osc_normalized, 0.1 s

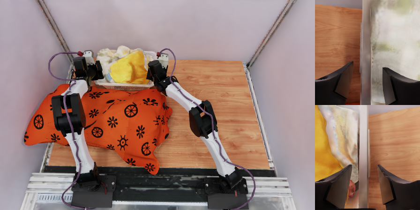R 588 37 92, 87 9 -48, -1 -98 -21, 53. L 589 365 85, 85 -9 -52, 0 -99 17, 53. Camera -111 28 985, 48 -1 -88, 1 -100 2

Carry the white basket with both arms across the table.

[0.000, 0.000, 0.000, 0.000, 0.000, 0.000, -0.10, 0.000, 0.000, 0.000, 0.000, 0.000, 0.000, -0.10]
